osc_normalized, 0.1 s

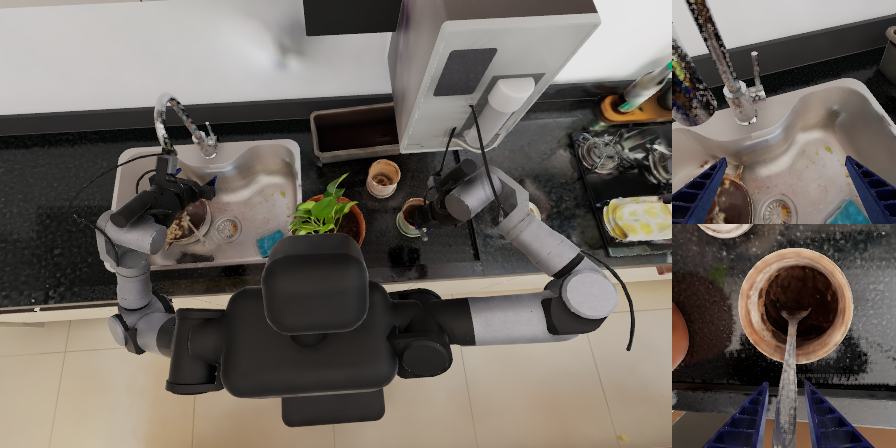R 266 -316 131, 12 16 -98, -6 -98 -17, 31. L 443 310 201, 79 -23 -56, -28 -96 -1, 103. Camera -6 -50 1058, 31 -2 -95, -7 -100 0

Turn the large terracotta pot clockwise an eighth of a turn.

[-0.009, -0.005, 0.131, 0.000, 0.000, 0.000, 0.39, 0.000, 0.000, 0.000, 0.000, 0.000, 0.000, -1.00]
